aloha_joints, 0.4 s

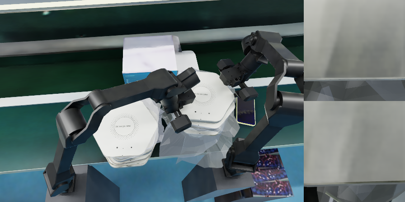R joints -14 99 76 -76 -15 -122, 276 -330 109, -9 28 -95, 96 28 0, 69. L joints -63 120 102 -59 3 9, 199 -109 96, 7 -23 -97, -95 -30 1, 69. Camera -124 2 764, 50 -4 -86, -9 -100 0
[-1.106, 2.102, 1.785, -1.021, 0.045, 0.151, 0.80, -0.241, 1.728, 1.327, -1.328, -0.255, -2.123, 0.80]

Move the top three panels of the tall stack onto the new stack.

[-1.110, 2.145, 1.797, -0.956, 0.045, 0.148, 0.79, -0.254, 1.759, 1.278, -1.270, -0.270, -2.147, 0.79]
